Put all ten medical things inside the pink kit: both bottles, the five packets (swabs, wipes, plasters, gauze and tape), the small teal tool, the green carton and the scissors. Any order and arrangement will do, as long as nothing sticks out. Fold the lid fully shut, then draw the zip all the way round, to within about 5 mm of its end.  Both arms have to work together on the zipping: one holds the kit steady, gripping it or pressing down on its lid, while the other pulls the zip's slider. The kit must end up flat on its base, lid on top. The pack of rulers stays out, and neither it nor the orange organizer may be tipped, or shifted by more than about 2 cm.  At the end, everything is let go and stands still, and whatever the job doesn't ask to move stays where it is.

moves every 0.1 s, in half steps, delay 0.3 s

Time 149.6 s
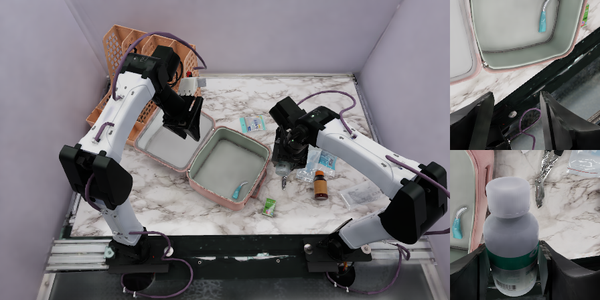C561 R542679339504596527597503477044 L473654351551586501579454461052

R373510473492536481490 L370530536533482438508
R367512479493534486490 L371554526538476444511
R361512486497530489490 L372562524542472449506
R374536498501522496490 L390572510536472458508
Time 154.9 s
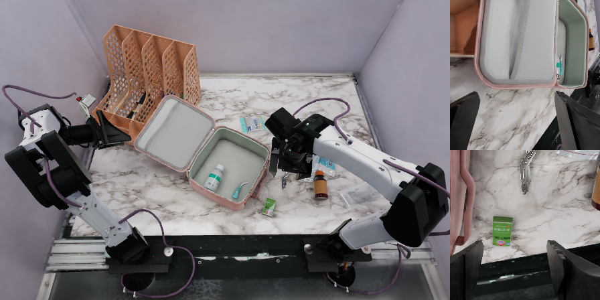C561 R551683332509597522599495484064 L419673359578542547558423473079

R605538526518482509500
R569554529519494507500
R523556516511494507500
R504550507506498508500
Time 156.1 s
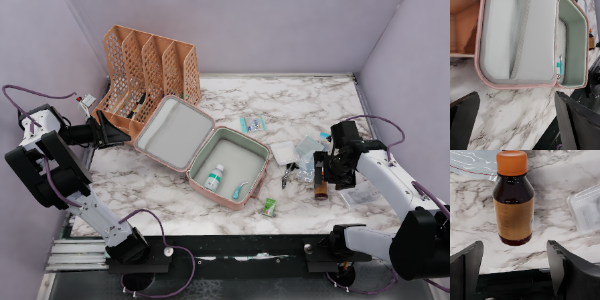C561 R583696328505598521599497490064 L419673359578542547558423473079

R498500508
hold
hold
hold
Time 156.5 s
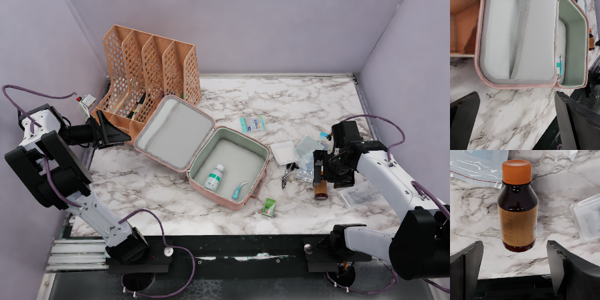C561 R582696330503597524600500490064 L419673359578542547558423473079

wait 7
R505508495498504499500
R508518492496508499500
R511520499498510499500
R508516510504508499500
R504524524511506499500
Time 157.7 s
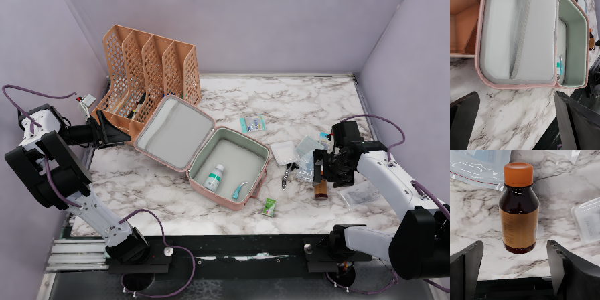C561 R583697330502597524600500490064 L419673359578542547558423473079

R503534530515504500500
R502546523511504499500
R502550517508504500500
R501542513506504500500
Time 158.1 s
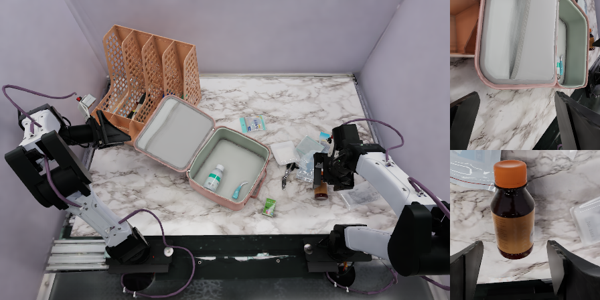C561 R583701329503597523599500489064 L419673359578542547558423473079

R502536509504504499500
R502522507502504499500
R501514504
R499500510
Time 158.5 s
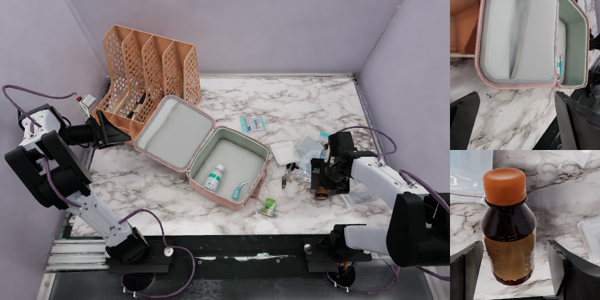C561 R584709328503598521599500488064 L419673359578542547558423473079

R497490518509502498500
R497488520509502498500
R497488520508502500500
R499488518508502500500
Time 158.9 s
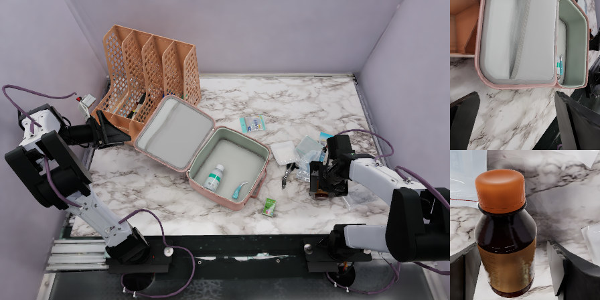C561 R584712328503598520599500488064 L419673359578542547558423473079

R499488518508502500500
R497488520509502498500
R497488520508502500500
R497488518508502500500
R500488516508502500500
R498488516506502500500
R498490514
R499494510
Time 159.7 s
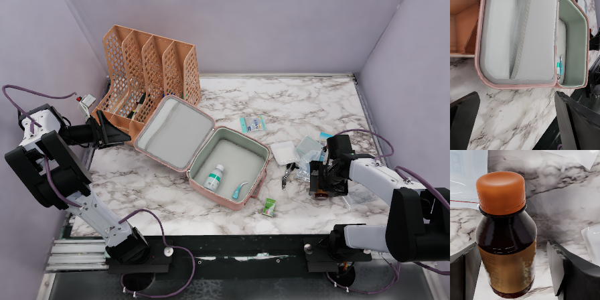C561 R584711328503598521599500488064 L419673359578542547558423473079

hold
R501502496
R501502496
R501502496
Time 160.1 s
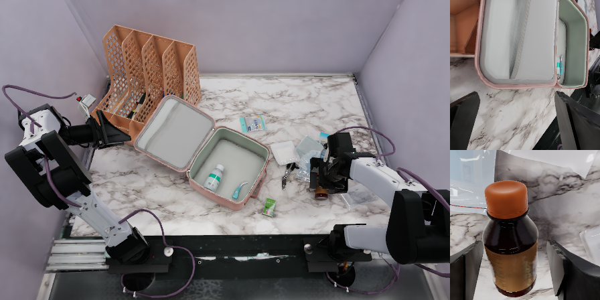C561 R583710331503597524599500487064 L419673359578542547558423473079

R499502496
R499502496
R499502496
R501502496
R501502496
R501502496
R501502496498500499460
R501502496498500499460
R501502496498500499460
R499502496498500499460
R501502496498500499460
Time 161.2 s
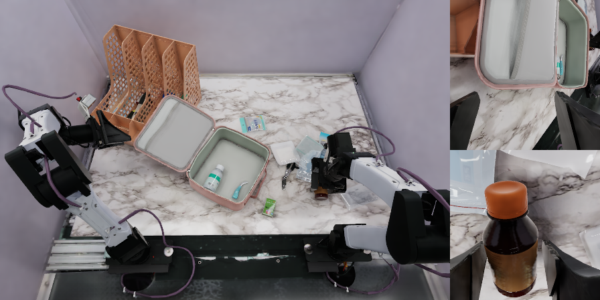C561 R583710331503597525599500487049 L419673359578542547558423473079

R501502496498500499460
hold
hold
hold
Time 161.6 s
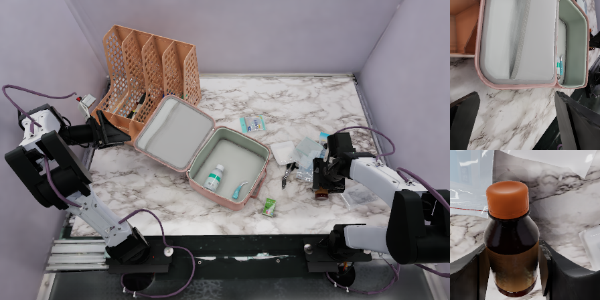C561 R583710331503597524599500487044 L419673359578542547558423473079

hold
hold
hold
hold
